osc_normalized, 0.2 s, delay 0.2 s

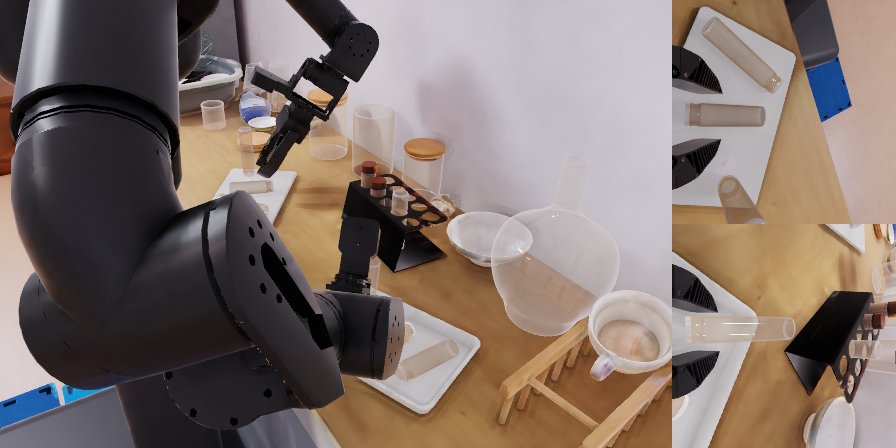R 269 -179 25, 50 60 -62, 76 -65 0, 38. L 298 284 70, -53 20 -82, 36 93 0, 45. Camera -85 -708 580, 42 74 -53, 87 -49 0

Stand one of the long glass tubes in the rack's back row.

[0.000, 0.000, 0.000, 0.000, 0.001, 0.000, 0.69, 0.000, 0.000, 0.000, 0.000, 0.000, 0.000, 0.06]
